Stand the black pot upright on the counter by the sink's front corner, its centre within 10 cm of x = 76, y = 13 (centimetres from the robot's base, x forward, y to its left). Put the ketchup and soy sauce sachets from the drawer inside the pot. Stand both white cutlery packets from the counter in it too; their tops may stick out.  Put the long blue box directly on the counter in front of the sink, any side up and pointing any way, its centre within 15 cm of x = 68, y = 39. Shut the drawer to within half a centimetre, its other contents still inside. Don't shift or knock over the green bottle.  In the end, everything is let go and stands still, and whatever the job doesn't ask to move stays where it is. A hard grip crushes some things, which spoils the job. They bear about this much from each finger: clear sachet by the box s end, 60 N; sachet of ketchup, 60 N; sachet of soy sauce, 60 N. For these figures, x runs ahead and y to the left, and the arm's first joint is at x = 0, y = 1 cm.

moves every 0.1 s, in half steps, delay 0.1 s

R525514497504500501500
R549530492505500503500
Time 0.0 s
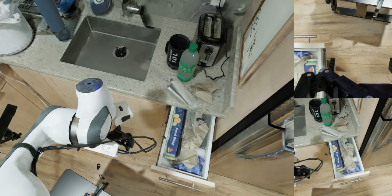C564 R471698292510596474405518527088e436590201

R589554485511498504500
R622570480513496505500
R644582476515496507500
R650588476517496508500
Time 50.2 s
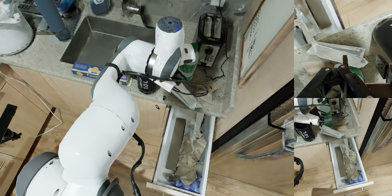C564 R525690359509599506426503567051e463609250

R586610397504596501494
R588608400504598499500
R591608406504592499500
R593610417504586499500
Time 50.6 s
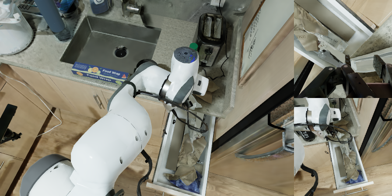C564 R539706342511599501467503594044e465608248

R590614439505572497500
R586618458507562497500
R582624478507548497500
R580628490506540499500
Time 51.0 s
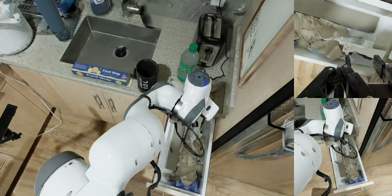C564 R552722328513599496503503600044e469611249

R580630496506532499500
R586630501504528499500
R580612510505524497500
R574598515505520497500
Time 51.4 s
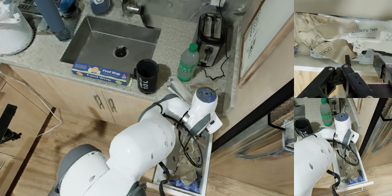C564 R561739322512599495520503598044e475618254

R554566525505512497500
R537540530506508499500
R524520533506504499500
R518510532506502499500
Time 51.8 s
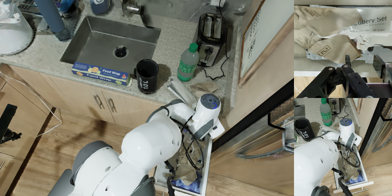C564 R567748321513599494526503596044e479625258

R516510530
R513512527
R512514523
R511512518
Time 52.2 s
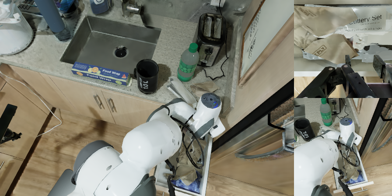C564 R568748323514599495527501596044e480626258

R508508512
R503502507
hold
R498496502
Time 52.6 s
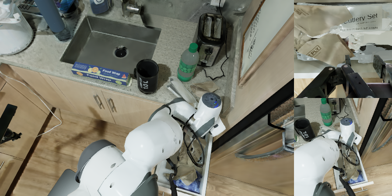C564 R570750324514599496528500596044e481629259

R496496499
R496496497
R495496497
R496496497
R496496497
R496496497
R496496497
R489522502500502502500
R482548507500506502500
R478570508500508502500
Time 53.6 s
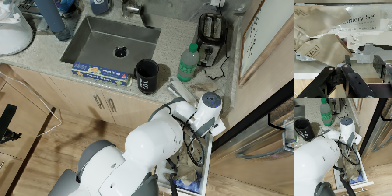C564 R569750325513599496527500596044e481629260

R478584510498510500500
R486576507498510498500
R494560507499508496500
R501544506501506496500
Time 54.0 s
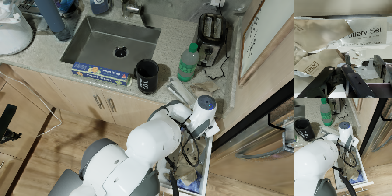C564 R566760326512599495530501595044e482633262

R507532504501506496500
R511522498
R511518494
R515514489
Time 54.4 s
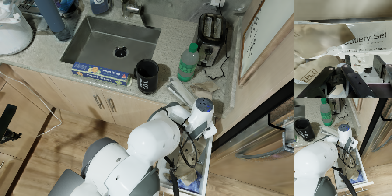C564 R565764326512599496531501595044e482635263

R515514485
R513516484
R511520484
R508524489
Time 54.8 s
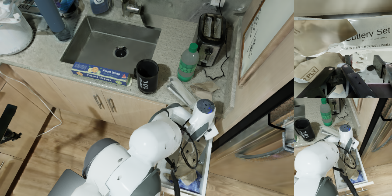C564 R567764324512599496532500595044e483635262

R506528491
R503524495
R503520496
R503516496
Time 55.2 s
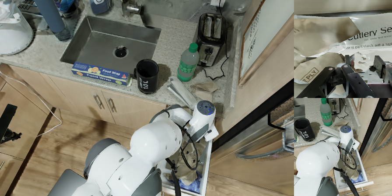C564 R567766323512599496532500595044e483636263

R503516496
R503516496500500500460
R503516496500500500460
R503516496498500500460
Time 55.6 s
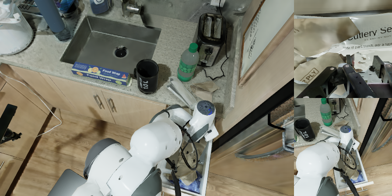C564 R567766323512599496532500595035e483636263

R501516496498500498470
R500512498498500500479
R500510498498500500480
R500508498498500500480
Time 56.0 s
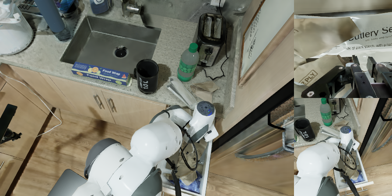C564 R568767323513599496532500595020e484637263

R500508498
R500508498
R500508498
R500508498
R500508498
R500508498
R500508498
R500508498
R500508498
R500508498
R500498500
R500490502
R493480513
R489470522
R480448527
R470428527
R459396520498500500490
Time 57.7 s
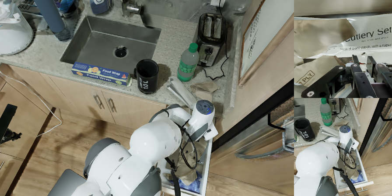C564 R567766325513599497531499595020e483636263

R451366510498498502490
R447338510496480501490
R447322510496462501490
R450316516494440501490
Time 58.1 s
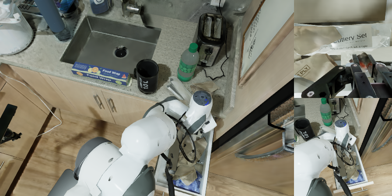C564 R563752332515599499526497597020e478630262

R452318523494426501490
R453322529494416501490
R455326532494412499490
R454332535496412499490
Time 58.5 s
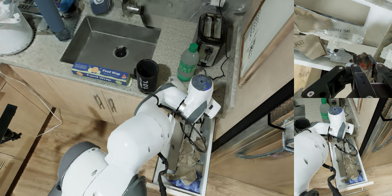C564 R558729340515599504491497600020e474619256

R453334539494412499490
R439342549494410499490
R425348556495410497490
R401366565495412497490
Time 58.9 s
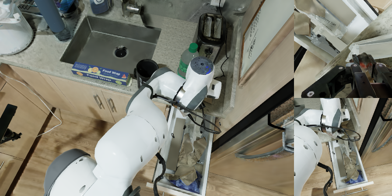C564 R550709349512599511449497586020e471613250

R384380570493416496490
R371394572493420494490
R365402572493422494490
R372414566493432494490
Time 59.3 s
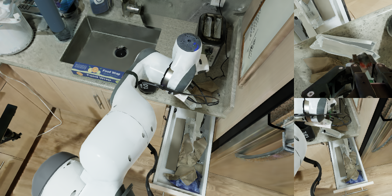C564 R532694363506599516418496557020e468611250

R382424558491442494490
R400442549489460494490
R415458546489474494490
R423478546489488496490
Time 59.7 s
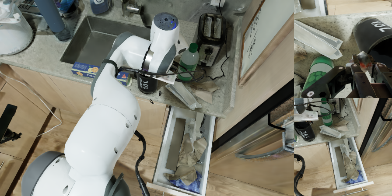C564 R512686373502599516406496533020e464611253

R427488546487496495490
R448504536487502495490
R466512526489504496490
R489522512489504496490
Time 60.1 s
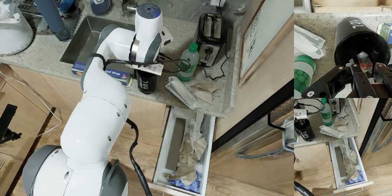C564 R500688380500599512404497528020e462615258

R504526501489504496490
R511526494489504496490
R511526494491504494490
R512526492491504494490
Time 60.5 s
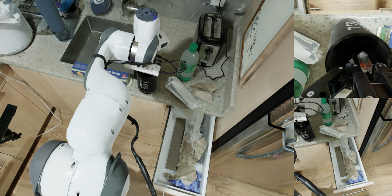C564 R498697382499600509404496528020e462619262

R513526495491504494490
R513510497493504493490
R515494499495504493490
R515478499498504491490
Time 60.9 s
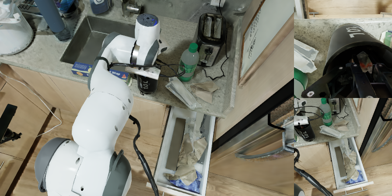C564 R498704381498600505404497529020e463622264

R513472498500504492490
R513470498500504492490
R513472498500504492490
R509474498499504494490
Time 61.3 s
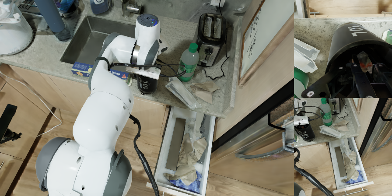C564 R499704382499600505404498529020e463622264

R501480494
R496488491
R494494491
R494498491
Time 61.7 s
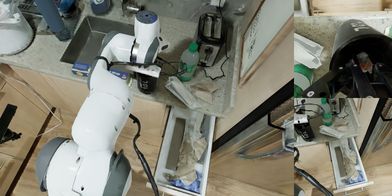C564 R500701382502600506405500531020e463622264

R497500493
R499502494
R499502496
hold
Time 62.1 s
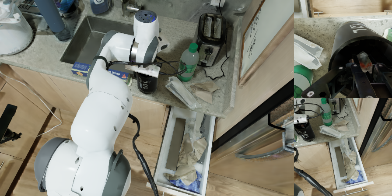C564 R500701381502600505405500531020e463622264

hold
hold
hold
hold
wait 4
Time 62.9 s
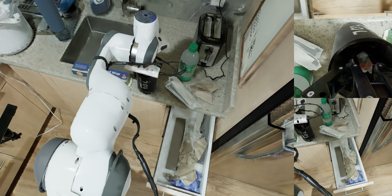C564 R499701381501600504405500531020e463622264

hold
hold
hold
R502500502500500500514
R502500502500500500508
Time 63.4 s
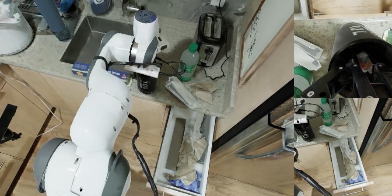C564 R499701381501600504405500531020e463621264

R502500502500500500508
hold
R502484502
R502468502
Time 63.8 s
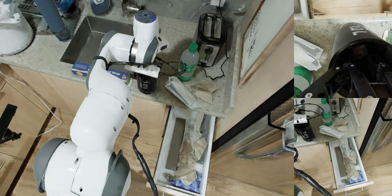C564 R499701381501600504405500531028e463621263

R502442502504500499514
R502420502506500499514
R508414473506498499521
R514418444506498499511
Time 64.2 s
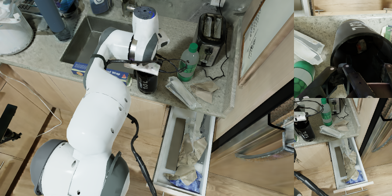C564 R500694381503600507405500531041e462619261

R526448391504496501510
R532476345502492502500
R531506317502492502500
R525524299502492502500
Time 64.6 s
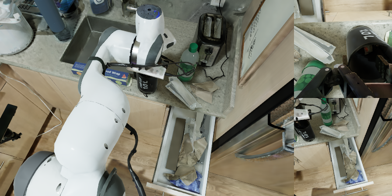C564 R506685369504600509405502531052e461609251

R513544288504492503490
R504558282504494503490
R498568281505494503486
R497572283505496503493
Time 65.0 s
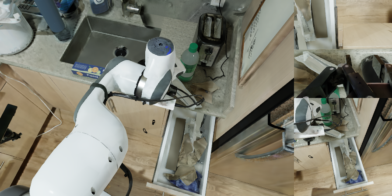C564 R512691340504600507404502529041e456597232

R497570287506496501489
R497568293508496502494
R500564298508496500489
R502562300508496500493
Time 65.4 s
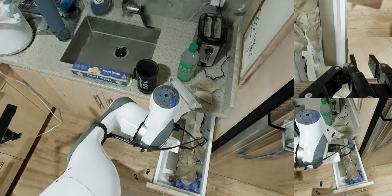C564 R514703308503600506404501529028e449591214

R505560305508496500489
R507560307509496498493
R511558308509496498488
R515558309509496496493
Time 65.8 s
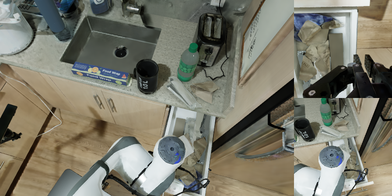C564 R515715278501600506404499529014e442590201

R516564320507496495490
R518572330507496493495
R519584369506494493494
R520592402503494495500
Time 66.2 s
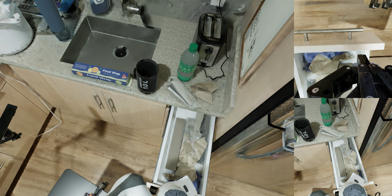C564 R517727250500600509404498529002e439591193

R523606439501494494500
R528618461499496496500
R531632476
R536640483495496497500
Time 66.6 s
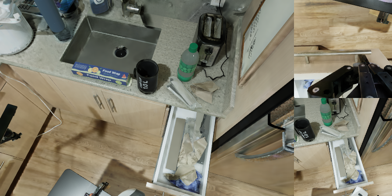C564 R516741240501599513404498529001e446591197

R540630484493496496499e643552701
R548624485491494494499e635566689
R546598493491494494499e608560651
R541576498493494494499e585552613
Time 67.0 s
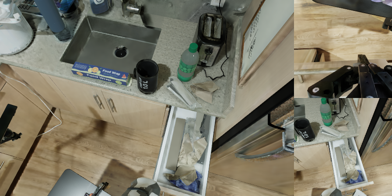C564 R516754238501599513405497530001e460594214

R537554499493494496499
R538530502495496495499
R538512506499498494499
R535504507501498494499
